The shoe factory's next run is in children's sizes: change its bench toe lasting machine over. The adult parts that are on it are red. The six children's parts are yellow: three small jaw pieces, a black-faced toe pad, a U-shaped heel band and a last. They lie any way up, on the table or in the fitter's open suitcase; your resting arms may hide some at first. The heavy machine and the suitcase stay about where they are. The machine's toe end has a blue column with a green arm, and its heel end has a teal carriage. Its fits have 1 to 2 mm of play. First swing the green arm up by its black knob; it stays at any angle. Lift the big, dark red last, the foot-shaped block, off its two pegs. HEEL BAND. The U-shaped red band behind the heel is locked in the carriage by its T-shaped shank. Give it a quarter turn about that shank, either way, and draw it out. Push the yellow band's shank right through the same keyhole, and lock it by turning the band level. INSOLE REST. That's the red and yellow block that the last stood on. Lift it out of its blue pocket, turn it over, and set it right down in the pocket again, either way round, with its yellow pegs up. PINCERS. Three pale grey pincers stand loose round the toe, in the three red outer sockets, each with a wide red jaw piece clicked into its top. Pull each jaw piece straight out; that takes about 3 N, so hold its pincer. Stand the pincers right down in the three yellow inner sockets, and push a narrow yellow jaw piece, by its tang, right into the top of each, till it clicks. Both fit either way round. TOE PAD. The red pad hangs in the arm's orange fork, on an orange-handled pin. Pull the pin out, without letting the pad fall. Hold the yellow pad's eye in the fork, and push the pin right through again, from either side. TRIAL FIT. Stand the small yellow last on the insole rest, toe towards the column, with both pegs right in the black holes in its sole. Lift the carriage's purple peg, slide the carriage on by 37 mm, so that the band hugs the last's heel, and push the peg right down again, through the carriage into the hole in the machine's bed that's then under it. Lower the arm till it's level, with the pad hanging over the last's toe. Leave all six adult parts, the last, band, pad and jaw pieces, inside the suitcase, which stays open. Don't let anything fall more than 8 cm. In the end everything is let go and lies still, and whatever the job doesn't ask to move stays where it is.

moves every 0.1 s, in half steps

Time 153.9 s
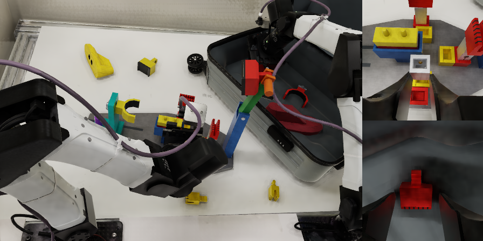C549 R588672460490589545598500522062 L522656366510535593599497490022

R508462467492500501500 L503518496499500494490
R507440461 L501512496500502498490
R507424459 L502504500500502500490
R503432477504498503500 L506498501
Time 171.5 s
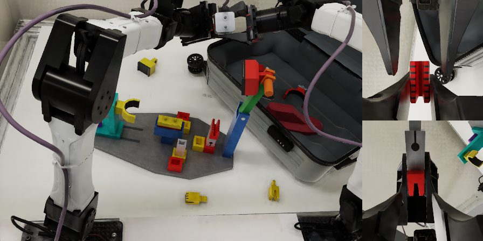C549 R536614426410541515521570431042 L535621431579531552519568429021

R499516520504506497500
R500510516
R501500510
R501496504
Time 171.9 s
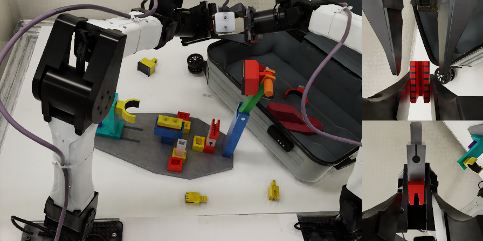C549 R536616428411542517520570432042 L535621431579531552519568429021

hold
hold
hold
hold
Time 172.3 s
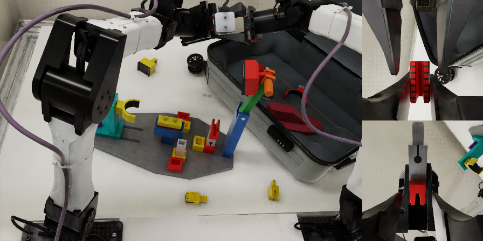C549 R536616428411542518520571432042 L535621431579531552519568429021

R502500498498500500460
R502500498498500500460
R502500498498500500471
R502500498498500500481
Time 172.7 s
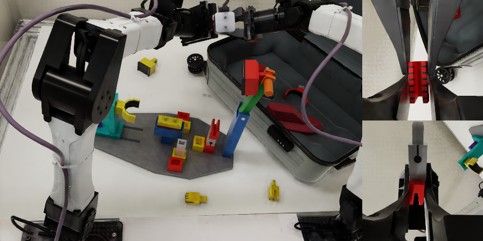C549 R536616428411542518520570432020 L535621431579532552519568429021

R502500498498498500481
R502500498498498500481
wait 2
R497488490501494504490 L494512501496498503490
R491476481501490506490 L490524503495496505490
R489466475501488510490 L487534506493494505490
R488458469504484512490 L483542506489492508490
R487454465504484514490 L481546509489490508490
R485448464506482515490 L479552509487490508490
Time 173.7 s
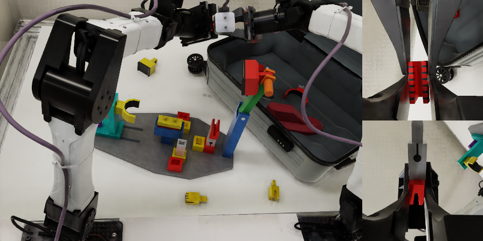C549 R536616428411542517520570431020 L535621431579532552519568429021

R485448466506482513490 L482550518489494506490
R485450466506482513490 L486552528490496503490
R491448459503486510490 L492546529495500505490
R496446456501490508490 L494536531501502506490
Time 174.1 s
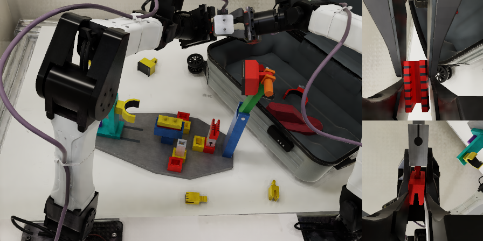C549 R535616426410541514521568430020 L534626433578534552519566427021

R500452466502498502490 L498512514502502502490
R505456473504502499490 L504488499504500499490
R505462477506504497490 L506476497508502497490
R506470481505508495490 L508468497509502495490
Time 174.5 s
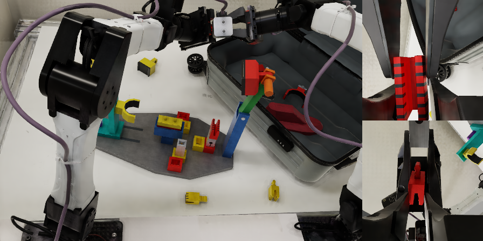C549 R536614424410542513521567429020 L534627434578535552519566427021

R501482492508506497490 L504468499509502495490
R496488499510504499490 L504470499508502497490
R494484501510502501490 L502474498508502497490
R494482499510502501490 L502474498508502497490
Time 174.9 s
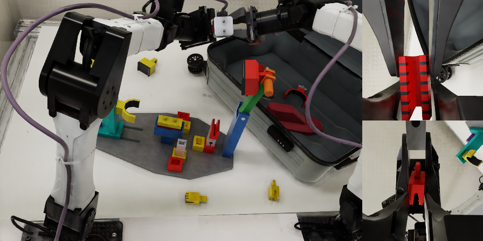C549 R536615424411544515521567429020 L535626434578534552519566428021

R494482497508500503490 L502474498508502497490
R494482497508500503490 L502474498508502497490
R494482497508500503490 L502476498506502497490
R493484495508500501490 L502482500
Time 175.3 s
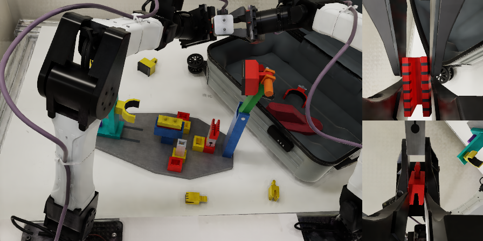C549 R536614425411543516520568430020 L535624434579533552519567429021

R495486493506500501490 L502488500
R497488492 L502492500
R499488494 L502494500
R499488494 L502496502
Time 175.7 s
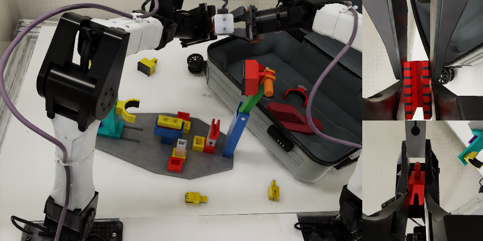C549 R536613425411543517520570431020 L535624433579532552519568429021

R499490496 L500496502
R502494498
R502496500
hold
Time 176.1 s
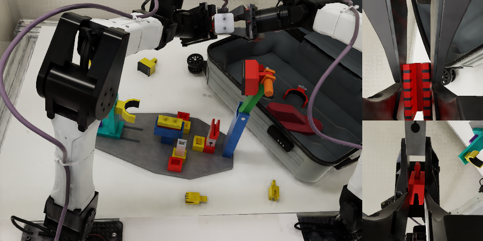C549 R535613424411542517520570431020 L535623433580531552519568429021

hold
R522488485498496500490
R542480468498490502490
R556474464498490502490
R564472465496490503490 L498502502
R565468471500490502490 L497504504
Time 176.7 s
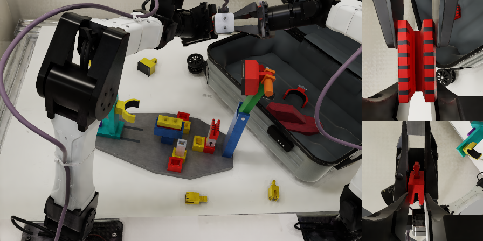C549 R542608420411542516521571432020 L536622433580531551519568430021

R563468476504490499490 L496506503
R583492471510494487490 L493524481487506508490
R604508464519498473490 L489538461476514513490
R626528449536494453490 L485556429458520520490
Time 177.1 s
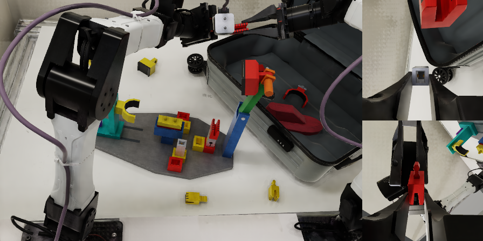C549 R554607417414547518526572436020 L535624432580535548516566426021

R637552438552488435490 L483564401444526521490
R641592423557476414490 L474560376434528521490
R642624417555466398490 L469552359430528519490
R644636416548456391490 L464536345427528516490
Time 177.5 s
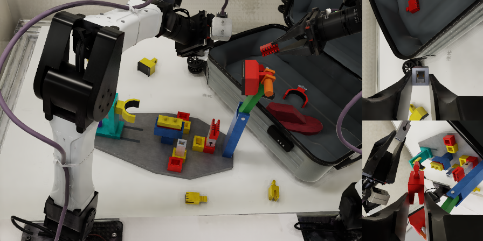C549 R570611407429564528551575457020 L533629421580550533504550413021

R651636418540450388490 L464524335427528514490
R651626424532442389490 L467514339429526509490
R654616425526436388490 L467508341432524505490
R648606442522436394490 L472528363438520502490
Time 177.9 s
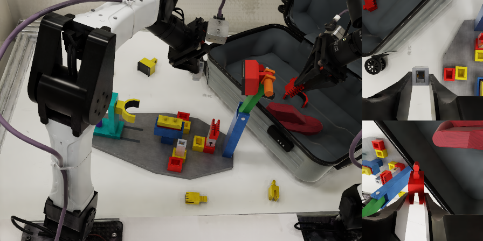C549 R591629393464588530591540490020 L528629402579561508492523403021

R644602459521438400490 L476546380444516501490
R616602475514448420490 L488572421458512500490
R588602491508460438490 L495596448466508498490
R553602507503474461490 L497600462474506499490
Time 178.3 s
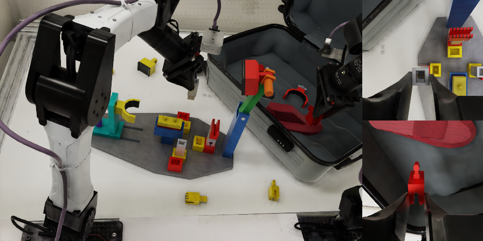C549 R606643385488595529599508514020 L526635393577563497488510401021

R528604516499486478490 L499592476480504499490
R515594520500494488490 L502584482482504498490
R509588519499498492490 L501580480482502498490
R506578515499500492490 L499578474480502501490
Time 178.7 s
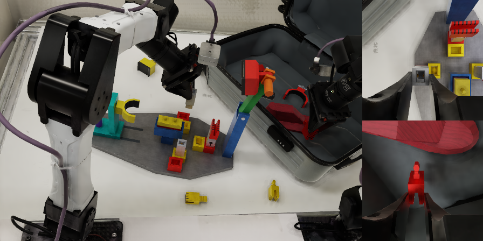C549 R608656385491595529598504517020 L526643393577563496488509401021

R508572511497500492490 L496574466478502501490
R509560505493502493490 L496560468478502501490
R510552499491502493490 L496552470478502501490
R510538499491502493490 L496544470478502501490
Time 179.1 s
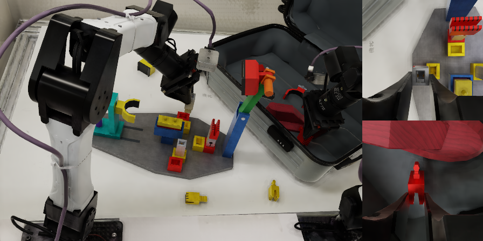C549 R608663385492596528598503518020 L526646393577564496488508401021

R510530497491502493490 L496542470478502501490
R510522499493502493490 L496542468478502501490
R510522497491502493490 L496542468478502501490
R510522497491502493490 L496538470480502501490
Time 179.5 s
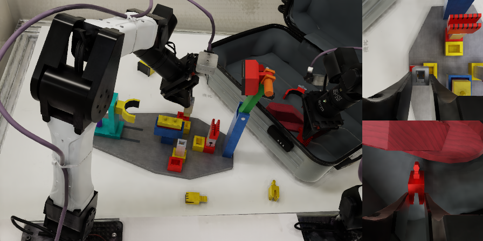C549 R608663385492596528598503518020 L526649392576564493487504401021

R509522495491502493490 L499522476484502500490
R507520495491502495490 L500504484492502497490
R506512497496502497490 L501496490
R504504497 L499496494
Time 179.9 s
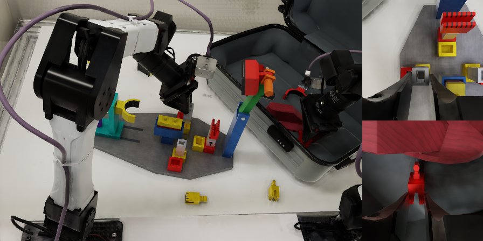C549 R609666384494597525599501517020 L526651390577563489487499401021

L497496496
hold
hold
hold
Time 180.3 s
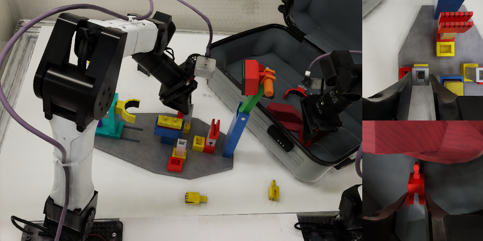C549 R609666384495597525599501517020 L526651389577563489487499401021

hold
R500498500500500500525 L493508507505498507490
R500498500500500500525 L485518512508496513490
R502472488498500500524 L491514509507498509490
R505446475496500499500 L497506508506498503490
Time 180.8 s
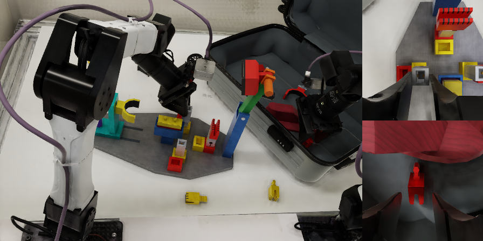C549 R609666383495597524599501517044 L525653388576564488487497401021

R504424469 L501498510506498501490
R505406475 L502498512508498501490
R501426490504500501500 L502496512508498501490
R501458496 L502496512508498501490
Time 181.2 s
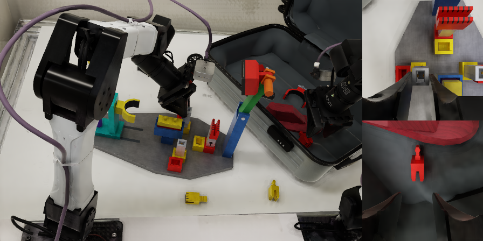C549 R610656381495597525599501517044 L525653388576564488487497401021

R500482498 L502498514508498501490
R500488500 L504500516510498501490
R499488504 L502506514508498501490
R499488506 L501510508
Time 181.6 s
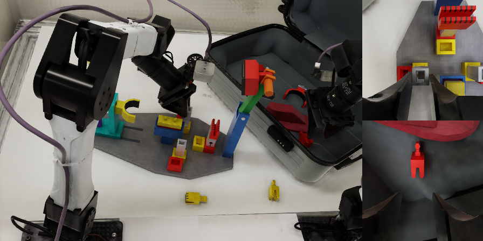C549 R610655380495597524599501517044 L525654389576564489487499401021

R499488506 L501508508
R499488506 L501506508
R499488506 L501506508
R499492504 L501506508
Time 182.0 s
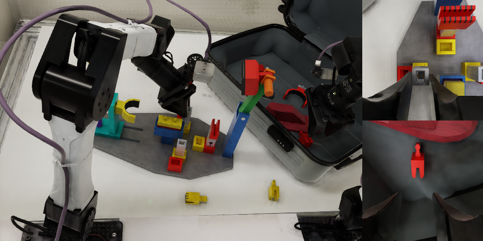C549 R610654381495597525599501517044 L525654389577564490487500401021

L501508508
L501506508
L499506508
L499504506
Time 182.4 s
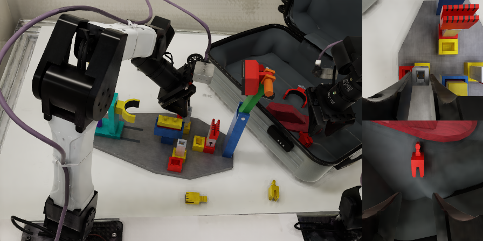C549 R610654381495597524599501517044 L525654389577563491487501401021

L497502504
hold
hold
L501510506
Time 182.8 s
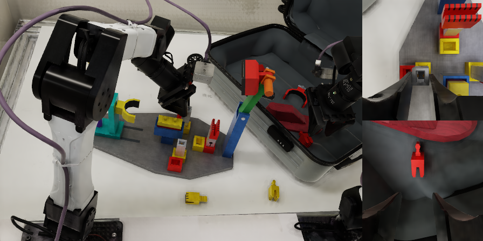C549 R610654381495597524599501517044 L525654390576564491488501401021

L501520508502500500490
L501528506500500502490
L498538502
L498534500498502502490
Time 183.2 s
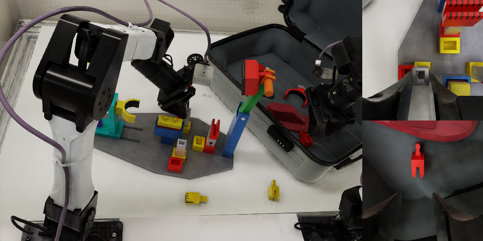C549 R610654381495597524599501517044 L525657390576564492488501401021

L496530501497500504490
L496526499497500504490
L494524497497500506490
L494522497497500504490
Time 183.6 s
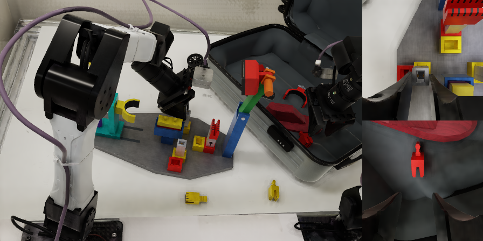C549 R610654381495597524599501517044 L525658390576564491488501401021

L494518499497500504490
L496514499
L498510500498502502490
L500508500
L500506502500502500490
L500506502
L500506502
L500506502
L502508502
L500506502
L500506502
L500506502
hold
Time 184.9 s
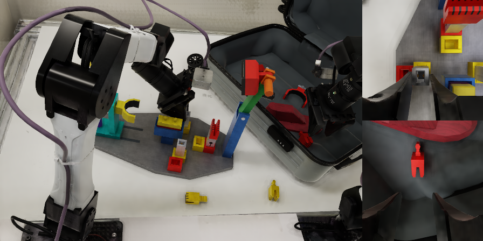C549 R610654381495597524599501517044 L525659390576565491488501401021

hold
hold
R502486500505484489500 L500498500500500500514
R504472497507470479500 L500498500500500500510
R481436490515452480500 L493470493498502500510
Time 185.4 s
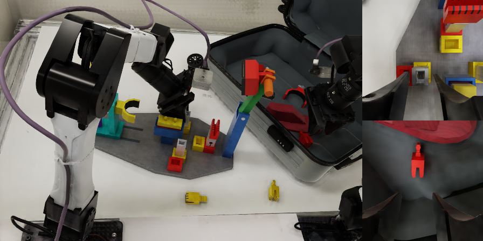C549 R609652382497597525597497523044 L525659390576565491487501401031

R459404481524440483500 L484438486496502501500
R438378462531428490500 L476418487
R428368443533420494500 L466408488
R427378419529410494500 L467434492498498498500
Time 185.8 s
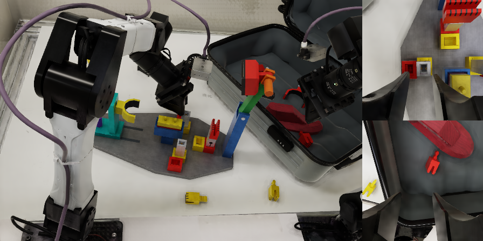C549 R597634379486590540582488555044 L523652391575565490486501401031

R429394404527404490500 L473460495500498498500
R440418399522400485500 L485478490
R448436400520398481500 L492482489
R452462413518394469500 L496482488
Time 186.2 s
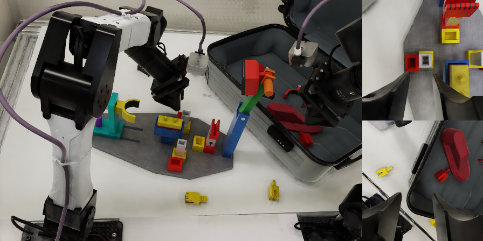C549 R583620364466585540543477587044 L520650392575565491486502401031

R450480426521390459500 L497482490
R442500445527384446496 L497482490
R435512462536380437500 L499482490
R414528491549382427495 L499482492
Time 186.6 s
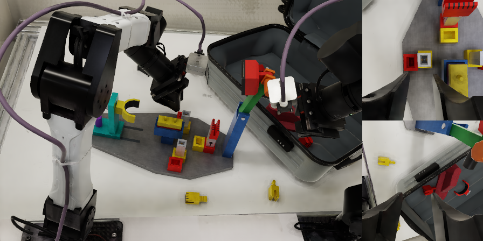C549 R574617354462588529489465593041 L520650391575566490486501401031

R396534510561386423500 L499482494
R389540531568392418500 L501484494
R383542546576398415500 L501490496
R388540557576408415500 L504496497
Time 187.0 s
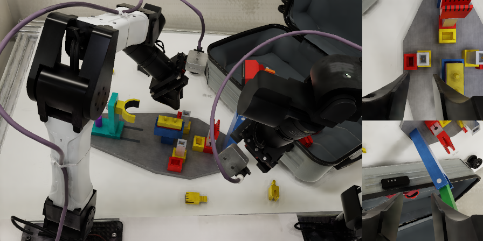C549 R554629355486592538423466554039 L520648391575565491486502401031

R393542562574416416500
R411540560563434425500
R427534558554446436500
R456530548539466457500
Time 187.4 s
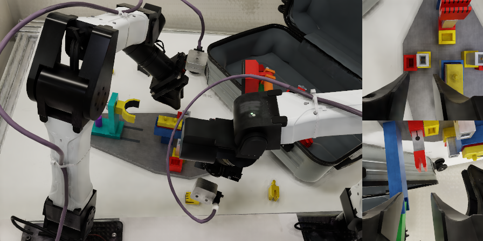C549 R540640362503581558402490519039 L520647391576564491486502401031

R477528541526478470500
R495528535514488482500
R506534533508494487500
R522538531506500485500
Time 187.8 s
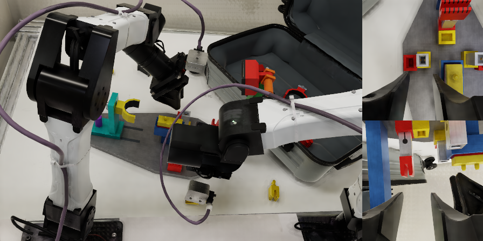C549 R536643365502578562401493512039 L520647391576564491487502401031

R532538526504502483500
R529528518504502483500
R526518511504500485500
R521514507504498485500
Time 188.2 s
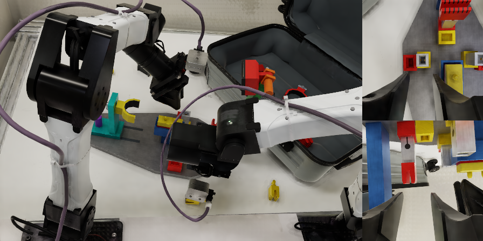C549 R537647368504578562401494514039 L520647391576564491487502401031

R523512505504498485500
R523512507504498485500
R525512507504500485500
R523510505504500487500
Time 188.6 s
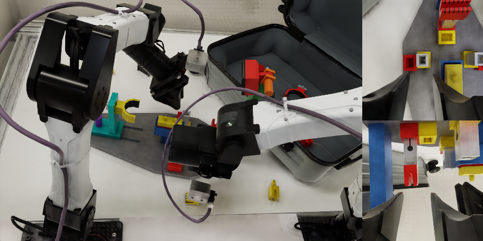C549 R538648368506578562401497513039 L520647391576564491487502401031

R515504506505500491500
R511500505503500494500
R506498503
R504498501
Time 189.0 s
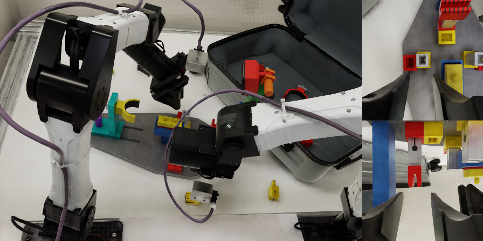C549 R539648369508577564401499513039 L520647391576564491487502401031

hold
hold
hold
hold
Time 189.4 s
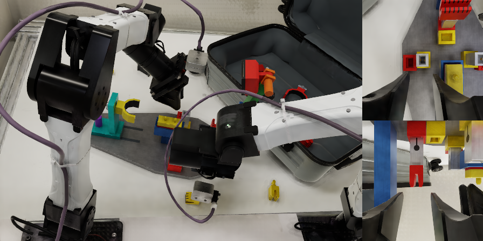C549 R540648369509577564401501513039 L520648391576564491487501401031

hold
R495506507499500504500 L493492479480482501500
R494512517501502506500 L484484458460466501500
R493522525501502506500 L470446439443446495500
R494532529 L459402433440432490500
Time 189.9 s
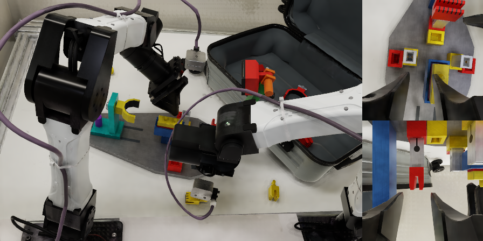C549 R540650371510577564401500514039 L518647386576564490502483401031

R497532525501500504500 L450358426441422482500
R501530520500500502500 L449340416441418478500
R497518510 L452348399434418472510
R493508505 L457360391427418469510
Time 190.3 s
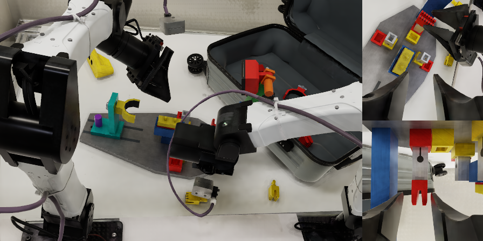C549 R542654374511577563401502515039 L509624375583555509536459416037

R490504501 L467376385425420464514
R492502501 L474384382426422461507
R492502501 L488406393435430462509
R494502501 L496422408443438465505
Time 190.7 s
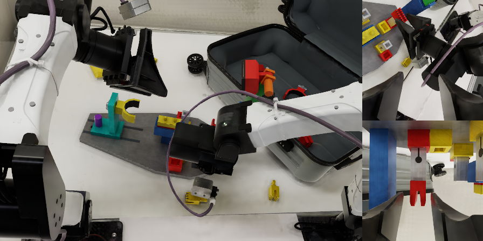C549 R541654374510577563401501515039 L504608361585547525553434446048

R494502501 L504448439456448472500
L504464467467452478500
R498500500500500502461 L509482493476462483500
R500500500498500500461 L514490512484466486500
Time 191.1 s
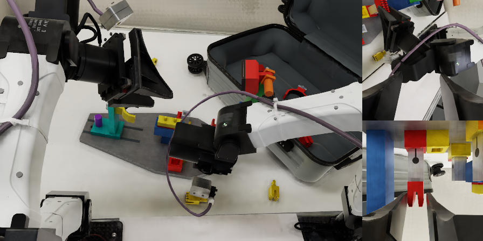C549 R541654374509577564401500515023 L505601350583541537552418474051

R500500500498500500474 L520502530493476493500
R500500500498500500481 L525508539499482496500
R506470497498500498481 L526512547504488501500
R510442497498500498481 L526514547508490503500
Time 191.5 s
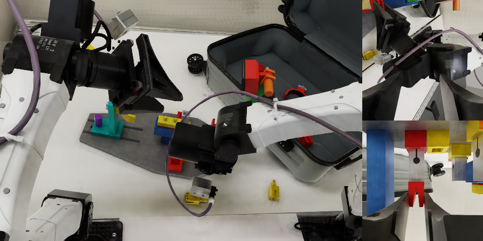C549 R541654374510577564401501514020 L510603351584541536550415483051

R510422497 L523510537511494505500
R506404497 L520512530511498505500
R500420500 L510506527511496505500
R498444500501500508490 L503502526513494504500
